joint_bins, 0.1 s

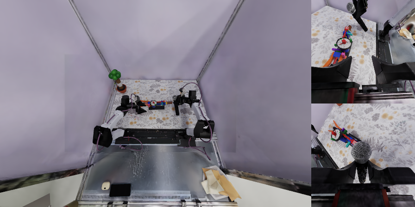R joints -3 76 54 -27 -46 -14, 314 -204 166, 49 70 -52, 61 -70 -37, 38. L joints -13 64 37 -1 66 12, 224 100 192, 14 -97 -19, -95 -18 24, 68. Camera -175 -4 972, 50 0 -87, 1 -100 0

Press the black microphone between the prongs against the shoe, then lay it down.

135 122 119 147 127 139 0 123 130 128 134 125 122 200
